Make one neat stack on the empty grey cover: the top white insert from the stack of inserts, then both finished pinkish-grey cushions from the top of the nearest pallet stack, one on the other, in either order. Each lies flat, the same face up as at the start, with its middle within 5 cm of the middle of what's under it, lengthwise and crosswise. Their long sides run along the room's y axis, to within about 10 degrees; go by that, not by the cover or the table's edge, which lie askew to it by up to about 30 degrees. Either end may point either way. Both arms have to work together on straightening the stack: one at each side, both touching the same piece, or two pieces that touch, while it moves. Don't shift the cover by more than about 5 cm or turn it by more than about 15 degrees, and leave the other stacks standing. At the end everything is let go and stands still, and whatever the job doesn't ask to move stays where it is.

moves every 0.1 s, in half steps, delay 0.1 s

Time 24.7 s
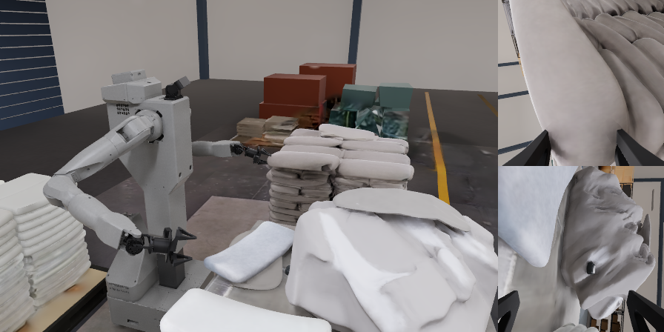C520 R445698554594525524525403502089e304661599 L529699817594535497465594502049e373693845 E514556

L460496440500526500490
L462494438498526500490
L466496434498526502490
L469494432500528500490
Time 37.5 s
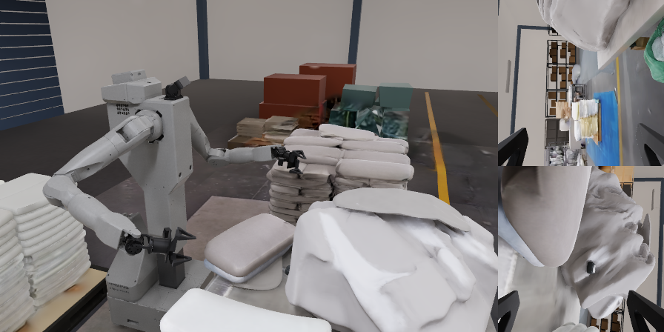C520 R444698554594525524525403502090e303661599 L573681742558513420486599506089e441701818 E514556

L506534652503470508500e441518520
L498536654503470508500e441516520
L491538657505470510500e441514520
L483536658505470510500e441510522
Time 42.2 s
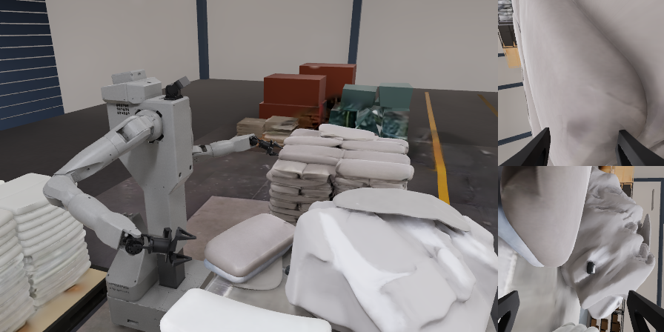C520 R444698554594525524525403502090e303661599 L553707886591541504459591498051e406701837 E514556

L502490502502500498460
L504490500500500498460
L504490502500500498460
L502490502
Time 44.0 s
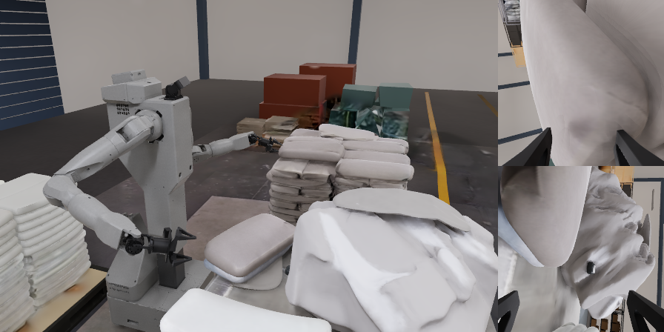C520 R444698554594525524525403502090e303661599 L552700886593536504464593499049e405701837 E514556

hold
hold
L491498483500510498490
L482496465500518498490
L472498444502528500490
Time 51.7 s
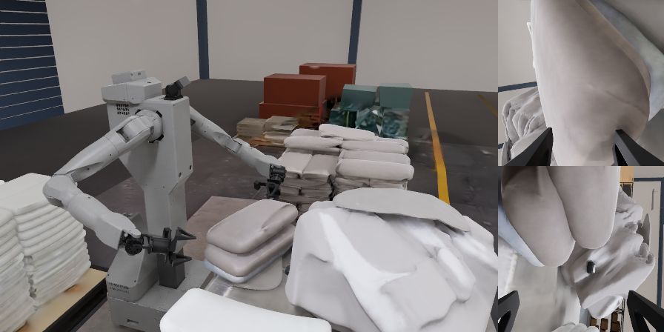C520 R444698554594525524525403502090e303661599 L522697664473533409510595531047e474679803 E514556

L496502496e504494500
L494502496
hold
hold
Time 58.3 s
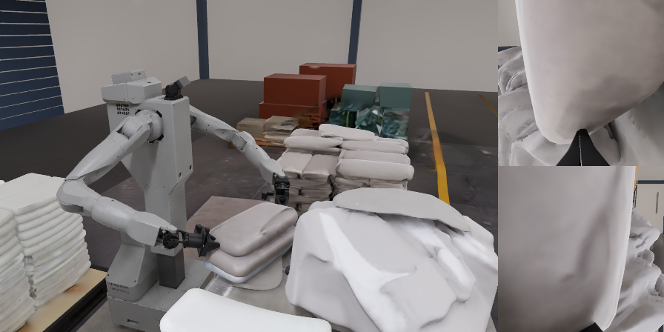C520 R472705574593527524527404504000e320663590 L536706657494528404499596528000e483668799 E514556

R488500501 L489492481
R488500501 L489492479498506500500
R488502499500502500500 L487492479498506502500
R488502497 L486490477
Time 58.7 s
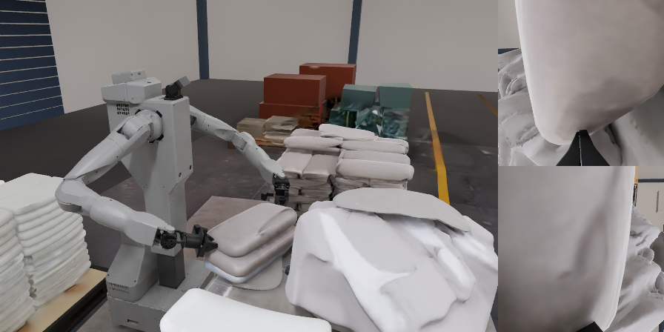C520 R470705573593527524527404503000e318663591 L536706655492528404499596528000e484668798 E514556

R488502499 L487490479
R494502500 L489492485
R498500502 L493492488
L493492488
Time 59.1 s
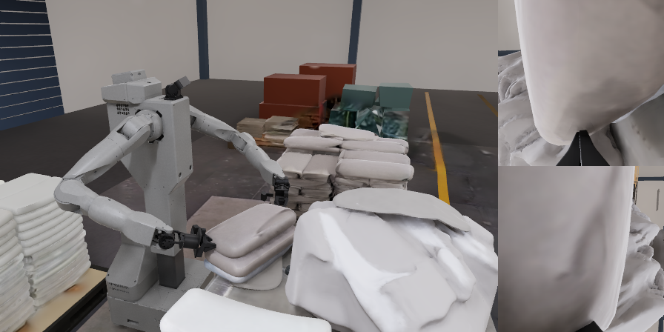C520 R469705572593527523527404503000e317662591 L535706654492528404499596528000e484668796 E514556

R498500504 L493492490
R498500504 L493492490
L493492490
L495492492
R500500504 L496494494
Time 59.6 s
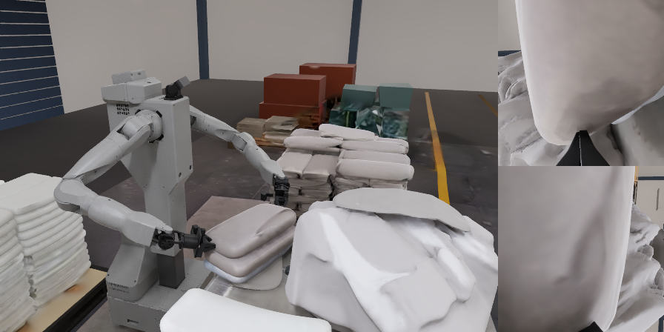C520 R469705572594527523527404503000e317662591 L535706653491528404499596528000e484668796 E514556

L496496496
L496498496
L496498498
L496498498
L498498498
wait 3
R491498491 L507498510
R483500481 L515500519
R470498466 L531498536
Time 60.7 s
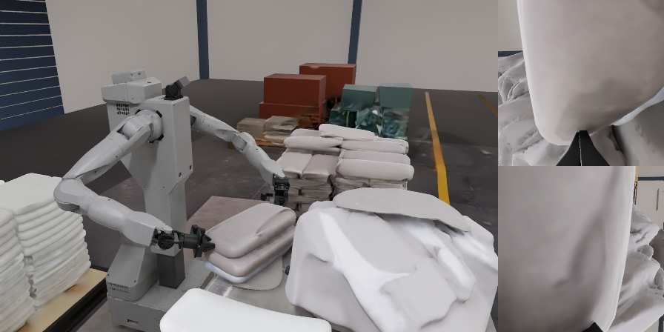C520 R468705572593527523527404503000e316662592 L534705653490527404499596527000e484668796 E514556

R463498452 L548498551
R463494454500504502514 L552490555504496498514
R465496462500506504512 L552482557504494496512
R470488478500504504530 L539476547504496496530
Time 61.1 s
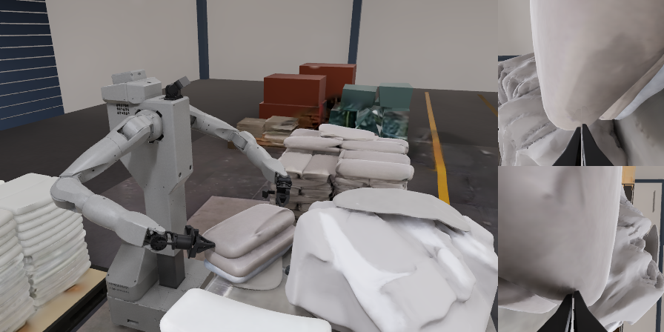C520 R463701566594526524526403503007e313660592 L537703657488526404499597526006e485666798 E514556

R477480488500502502521 L527474540504496498520
R479474489500502502531e481510517 L520474535504496500531
R479474487500502502521e481516521 L520474535504496498521
R479472487502504500531 L523474537506496498531
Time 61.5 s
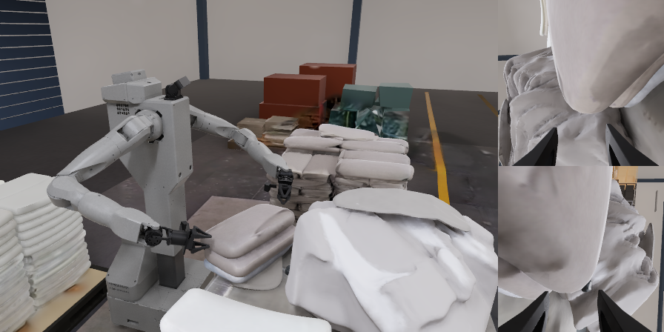C520 R459695564593527524527404504045e310659594 L538696661488525404499597525044e485663802 E514556

R479476489502502502522 L523474539506496498521
R479476489500502502531 L525470538504496498530
R479474487500502502521e487520521 L523472539504494498521
R485490489500502502511e493524521 L522488531504494498511
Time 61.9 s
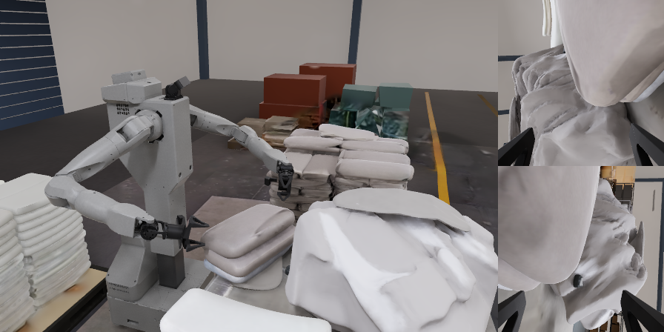C520 R455688564593527524527404503084e307660597 L539689665487525404499597525083e486660806 E514556

R493500488 L522502525504496498500
R499504490 L521512519506496498500
R501500490 L519512517506494498500
R499500488 L519512517504496498500
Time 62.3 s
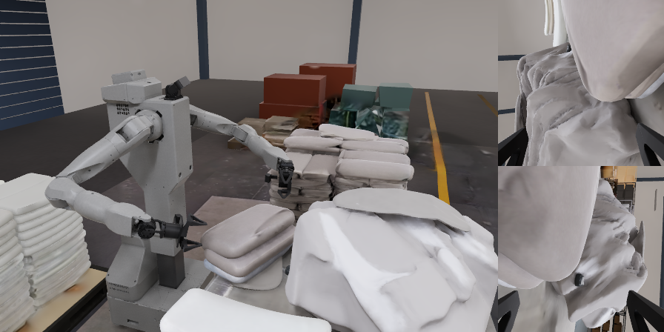C520 R454688563593527524527404502089e305663599 L539686666488525404499597525088e486659808 E514556

R499500492 L519512517504496498500
R500502494 L515508513
L509504509
L504504506
L502502502
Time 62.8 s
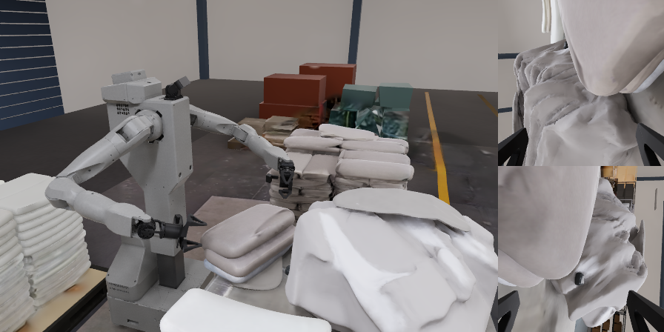C520 R454688563593527523527404502089e306663599 L541687668489526404499597526088e486659809 E514556

hold
hold
hold
hold
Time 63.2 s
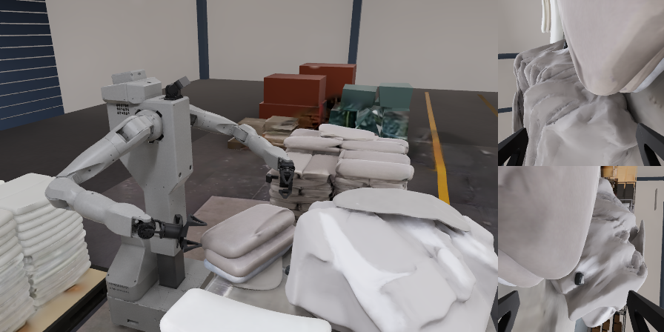C520 R454688563593527523527404502089e306663599 L541687668489526404500596526088e486659809 E514556

hold
hold
hold
hold
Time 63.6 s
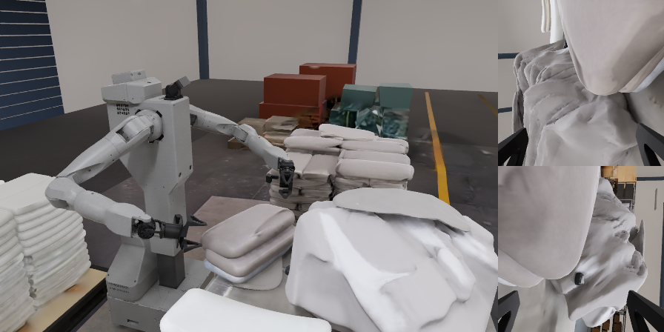C520 R454688563593527523527404502089e306663599 L541687668489526404500596526088e486659809 E514556

hold
hold
hold
hold
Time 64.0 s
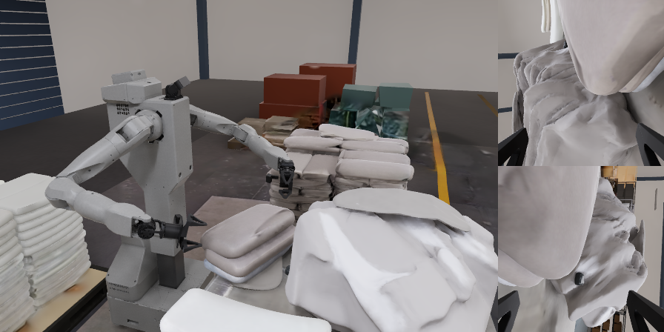C520 R454688563593527523527404502089e306663599 L541687668489526404500596526088e486659809 E514556

done
